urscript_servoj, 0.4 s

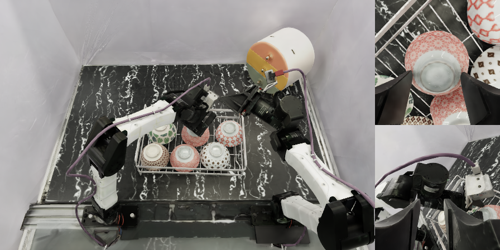R joints 14 60 39 29 -36 54, 294 -101 326, 63 77 11, 56 -36 -75, 35. L joints -45 109 87 -38 -1 -1, 321 -11 110, 37 -35 -86, -68 -73 0, 69. Camera -194 8 960, 52 2 -85, 0 -100 -2
servoj([0.2480, 1.0522, 0.6870, 0.4996, -0.6278, 0.9474]) # right
rq_move(151) # right
servoj([-0.7899, 1.8992, 1.5260, -0.6710, -0.0153, -0.0242]) # left
rq_move(51) # left

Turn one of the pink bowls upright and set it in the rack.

rq_move(153) # right
servoj([-0.7926, 1.9023, 1.5332, -0.6812, -0.0180, -0.0257]) # left
rq_move(120) # left
